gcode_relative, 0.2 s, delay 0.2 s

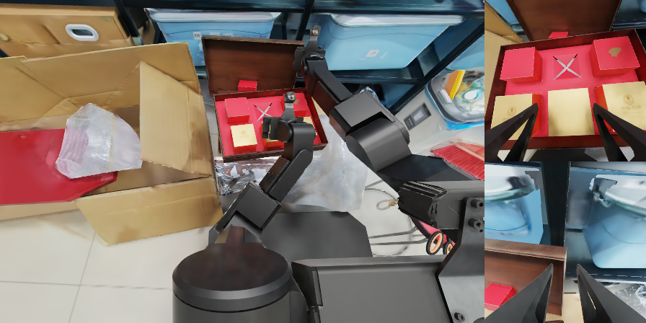R 755 -62 516, 94 -3 -35, -1 -100 3, 37. L 452 61 480, 64 18 -75, 9 -98 -16, 85. Camera 69 194 1091, 38 -2 -93, -2 -100 2

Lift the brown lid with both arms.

T1 G91 G1 X0.8 Y-1.2 Z-1.0 A-0.1 B0.2 C-0.1 S35.4
T2 G91 G1 X14.6 Y6.2 Z6.7 A6.1 B-1.2 C-4.4 S69.1
